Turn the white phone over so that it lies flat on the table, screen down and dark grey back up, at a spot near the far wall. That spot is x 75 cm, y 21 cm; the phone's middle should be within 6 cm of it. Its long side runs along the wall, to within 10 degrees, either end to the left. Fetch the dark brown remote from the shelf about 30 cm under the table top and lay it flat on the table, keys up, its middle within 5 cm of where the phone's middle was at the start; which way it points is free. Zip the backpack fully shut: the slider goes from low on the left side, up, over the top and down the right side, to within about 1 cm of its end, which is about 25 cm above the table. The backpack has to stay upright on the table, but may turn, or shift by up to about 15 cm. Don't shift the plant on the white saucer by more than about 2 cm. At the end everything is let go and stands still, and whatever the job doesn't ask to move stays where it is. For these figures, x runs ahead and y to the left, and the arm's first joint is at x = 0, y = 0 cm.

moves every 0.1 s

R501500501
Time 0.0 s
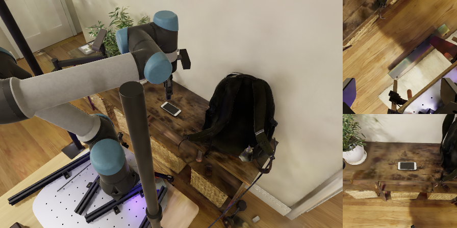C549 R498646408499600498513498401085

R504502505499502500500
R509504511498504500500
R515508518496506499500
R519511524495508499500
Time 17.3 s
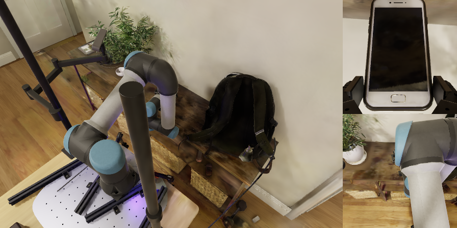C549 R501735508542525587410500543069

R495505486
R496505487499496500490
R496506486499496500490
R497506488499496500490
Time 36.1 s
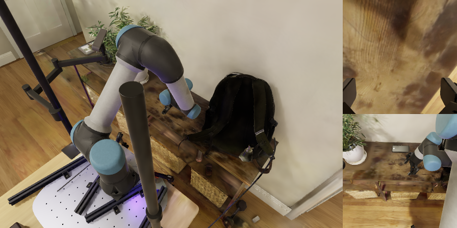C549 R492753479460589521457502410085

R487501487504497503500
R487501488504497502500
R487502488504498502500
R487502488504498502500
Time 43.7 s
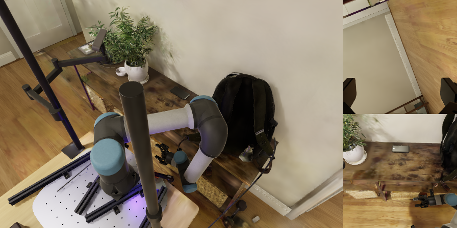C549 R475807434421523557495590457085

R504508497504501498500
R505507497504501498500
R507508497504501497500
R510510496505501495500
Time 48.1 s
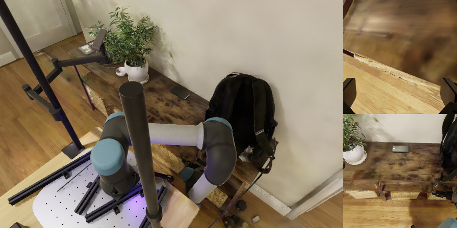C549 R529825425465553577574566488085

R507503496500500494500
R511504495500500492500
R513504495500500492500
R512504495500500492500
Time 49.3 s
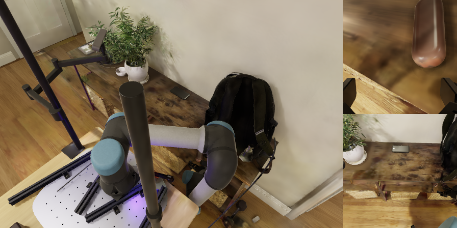C549 R544826420482562577590542488085

R508503496499499494500
R511503494499499493500
R512503494499499493500
R513503493499500492500
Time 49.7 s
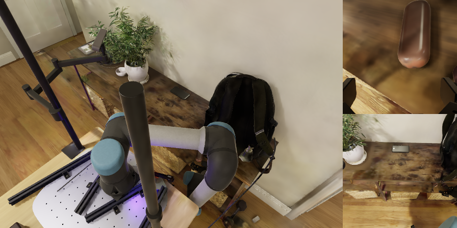C549 R549826418487564576594533489085

R509503495499500494500
R508503495499500494500
R508502495499499494500
R510502494499499492500
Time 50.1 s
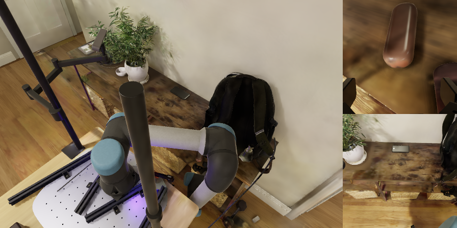C549 R553826416492565575596525489085

R509503494498499493500
R509503495499500494500
R507503495499500495500
R505502496499500496500
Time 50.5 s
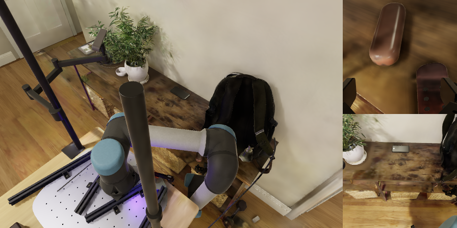C549 R558825414498567574598515489085

R504502497499499497500
R504502497499500497500
R504502497499500497500
R504501497499500497500
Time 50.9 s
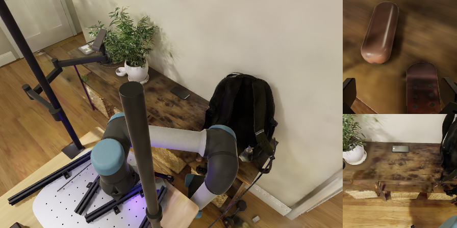C549 R561825413501568573599511489085

R502502497499499498500
R502502497499500497500
R503502497
R503501498499500498500
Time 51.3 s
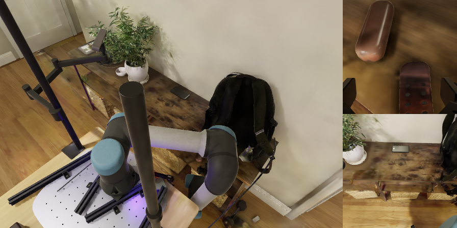C549 R562825412503569573599507489085

R501502498500499499500
R500502499500500498500
R501502499
R500502499499500499500
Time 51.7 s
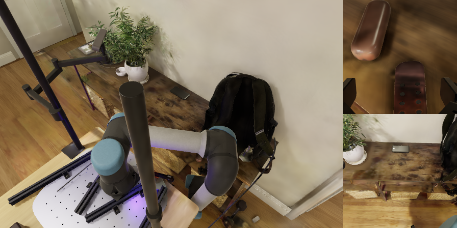C549 R564825411505568573599504489085

R499502499
R499502499499500499500
R500501499
R500501499500500499500
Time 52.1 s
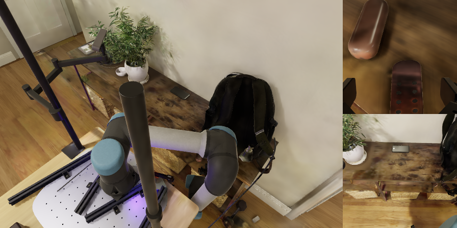C549 R565825411506569572599503489085

R499502499
R500502499500500499500
R500502499
R500502499499500499500
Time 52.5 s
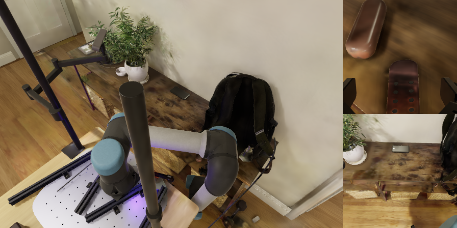C549 R566825410507569572599501489085

R499502499
R499502499499500499500
R498502500
R498502500
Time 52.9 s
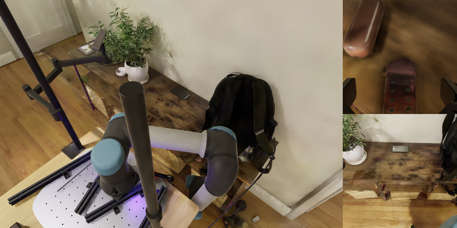C549 R566825410508569572599499490085

R496503501
R496503501
R497502500
R498501500
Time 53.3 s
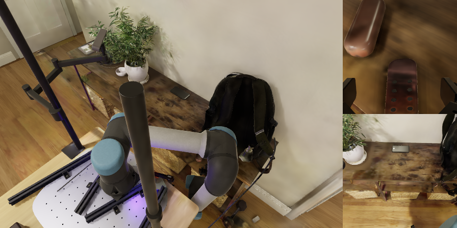C549 R566825410508569572599500489085

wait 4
R501506503
R502511506
R503514507
R503512507
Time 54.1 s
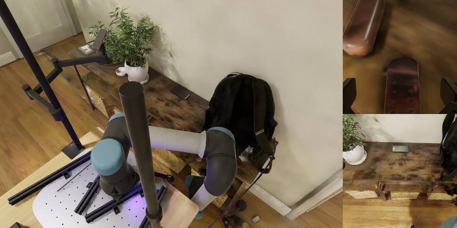C549 R566828412507570571599500489085

R503508505
R503508505
R503507504
R503509505501501500500
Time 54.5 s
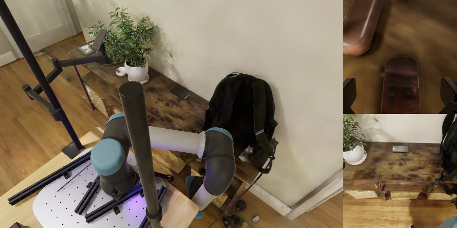C549 R567832413507569572599500489085

R502507504
R502507504
R501504503
R502504503
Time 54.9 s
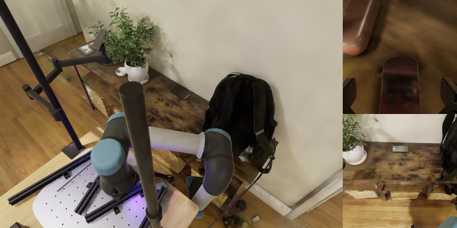C549 R567834415508569572599501489085

R501504503
R502505503
R501505503
R502504503
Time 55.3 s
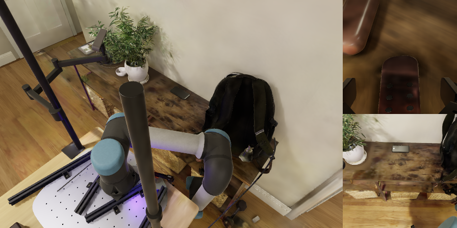C549 R567836415508569572599500489085

R501503503
R501503502
R501503502
R501503502
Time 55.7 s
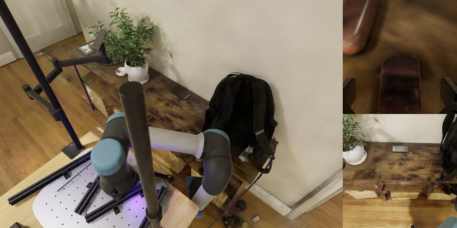C549 R567837416508569572599501489085

R501502502
R501502501
R502502501
R502502502
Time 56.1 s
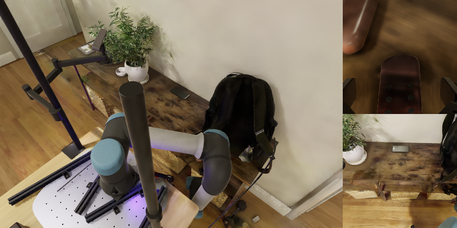C549 R567838417508569572599500489085

R501502502
R501502502
R501503501
R501503502
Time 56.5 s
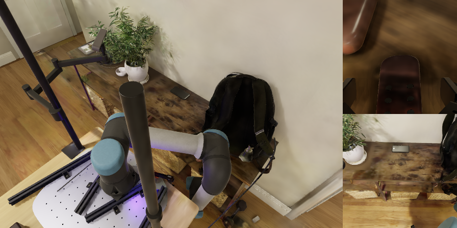C549 R567839417508569572599500489085

R501503502
R501501501500500500460
R501500500500500500460
R501500500500500500460
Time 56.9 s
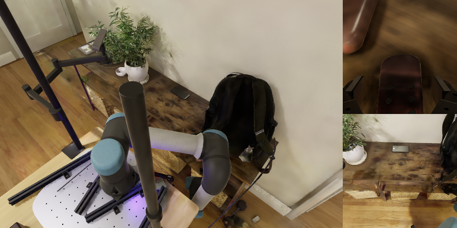C549 R567839417508569572599501489059

R501500500500500500460
R501500500500500500460
R500500500500500500460
R501499500500500500460
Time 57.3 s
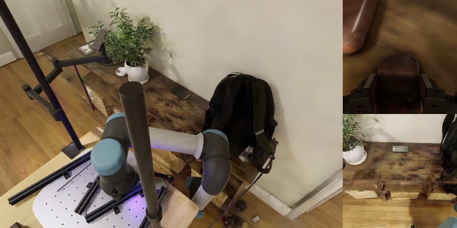C549 R567839417508569572599501489041

R501499500500500500460
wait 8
R501494498
R501488496499500500490
R501484495
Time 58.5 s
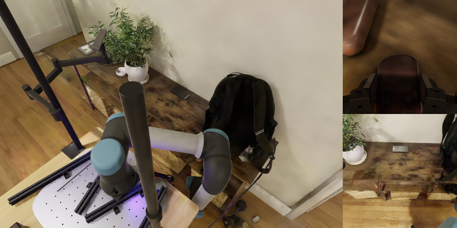C549 R567837417508569572599501489041

R501484495499501499490
R501489496
R498490498501501501490
R495489500502500503490
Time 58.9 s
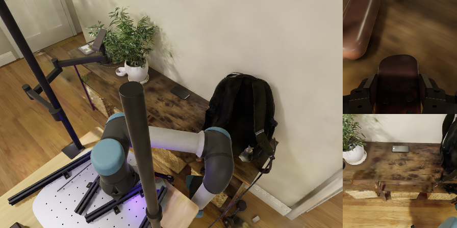C549 R567833416508570571599501488041

R493485500503500504490
R493485500503501503490
R496490500
R493492502502501503490
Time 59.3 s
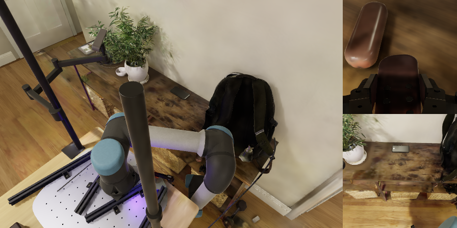C549 R564828416506567574599506487041

R491493504503500505490
R487491505504501507490
R488491505504501506490
R487491505504501506490
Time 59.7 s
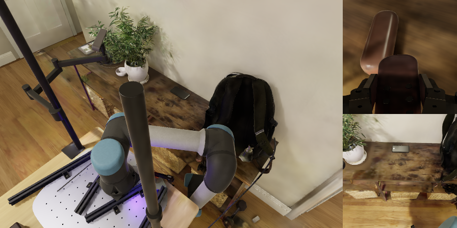C549 R560825418501565576598514487041

R489491505504501506490
R488493505504501507490
R487493505503501507490
R486494506503501507490
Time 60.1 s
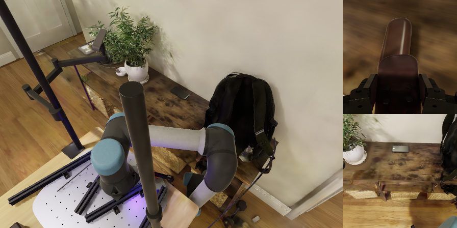C549 R555823420496561579596523487041

R486493506503501507490
R486494507503501508490
R489495505503500506490
R489497506502500506490
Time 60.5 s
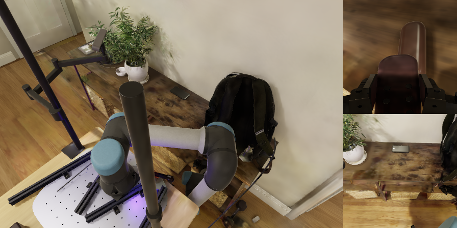C549 R550821422492558581594532487041

R488498506502500507490
R485498507501500508490
R487498506502500507490
R488498505501500506490
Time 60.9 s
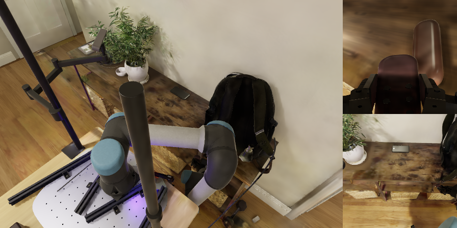C549 R545821424486556582591540488041

R490499505502500506490
R491499504501500505490
R492500504501499504490
R492500503500499504490
